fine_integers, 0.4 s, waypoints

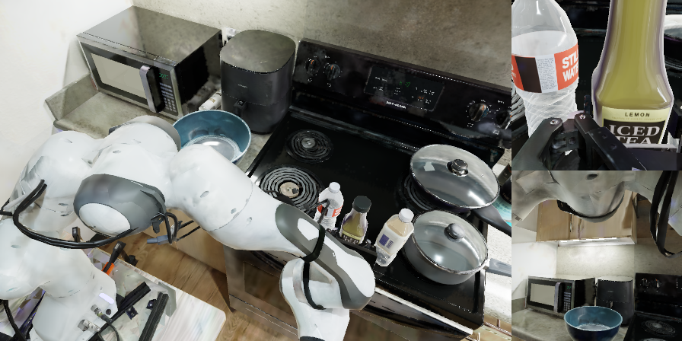R 408 -596 85, 97 -1 -22, 0 -100 2, 64. Camera -129 -550 853, 60 27 -75, 42 -91 1
40838,-59611,8523,24401,179,19443,6409

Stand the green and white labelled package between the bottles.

41356,-60253,7523,24564,-310,19504,2445
